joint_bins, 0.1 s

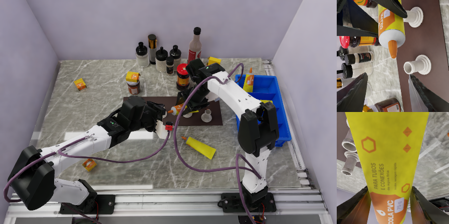R joints 26 112 99 -67 -10 91, 345 -62 138, 8 24 -97, -89 -42 -18, 41. L joints -42 77 50 -3 15 72, 298 20 187, 44 -76 -47, -61 14 -78, 49. Camera -181 1 957, 53 -1 -85, -1 -100 0

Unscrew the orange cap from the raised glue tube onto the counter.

128 128 128 129 128 128 0 128 128 128 127 128 128 147
